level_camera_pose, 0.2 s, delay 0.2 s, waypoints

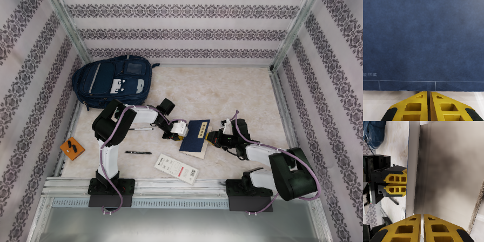R 120 887 410, -77 52 36, 53 84 -8, 0. L -4 941 439, 63 75 -21, -31 0 -95, 0. Camera 954, 0 87 49, 100 0 0
R530722353423552536553584492000 L499735360563575479469500405000

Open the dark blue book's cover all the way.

R531722352424554536554583491000 L499736359563575479469500405000
